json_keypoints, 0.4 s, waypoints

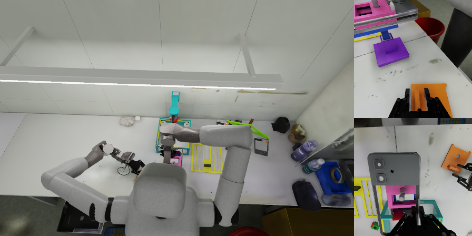R 311 2 205, 0 1 -100, 4 100 1, 6. L 276 157 55, -33 -80 -50, -92 38 0, 28. Camera -126 -46 1235, 57 1 -82, 3 -100 1
{"right": {"points": [311.0, 1.0, 324.9, 310.2, -11.5, 204.8, 311.2, 14.8, 205.0]}, "left": {"points": [316.5, 252.5, 114.7, 254.2, 165.8, 54.9, 298.7, 147.3, 54.8]}}

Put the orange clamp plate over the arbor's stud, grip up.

{"right": {"points": [312.1, 6.5, 307.2, 312.7, -3.1, 187.2, 313.1, 16.9, 187.3]}, "left": {"points": [315.7, 252.5, 113.9, 253.6, 165.6, 54.1, 297.9, 147.3, 54.0]}}
